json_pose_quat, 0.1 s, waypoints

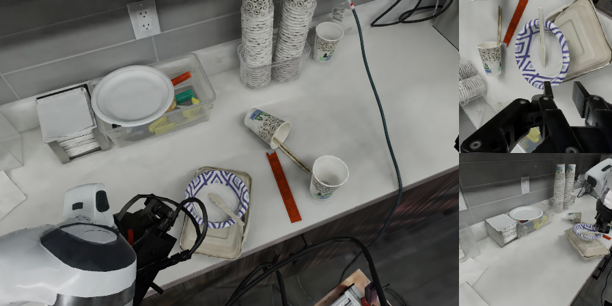R 376 77 240, 14 -64 -76, -17 73 -66, 28. Camera 99 131 907, 42 -31 -85, -58 -81 0
{"arm": {"position": [0.376, 0.077, 0.240], "rotation": [0.037, -0.108, 0.931, -0.348], "gripper": 0.028}}

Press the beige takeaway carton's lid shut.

{"arm": {"position": [0.376, 0.075, 0.241], "rotation": [0.036, -0.107, 0.930, -0.351]}}
